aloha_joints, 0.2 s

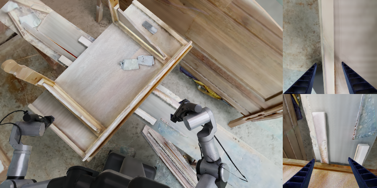R joints -58 -35 28 -90 -55 95 59, 464 -109 141, 17 13 -98, -96 26 -14, 80. L joints 37 56 30 -101 62 73 37, 118 589 36, 7 17 -98, 94 -35 1, 61. Camera 278 97 1220, 18 2 -98, 34 -94 5
[0.645, 0.984, 0.519, -1.768, 1.074, 1.265, 0.641, 0.59, -1.004, -0.615, 0.493, -1.564, -0.953, 1.665, 1.028, 0.77]

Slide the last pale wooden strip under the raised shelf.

[0.670, 0.991, 0.547, -1.791, 1.098, 1.292, 0.638, 0.78, -1.004, -0.615, 0.494, -1.564, -0.953, 1.665, 1.028, 0.77]
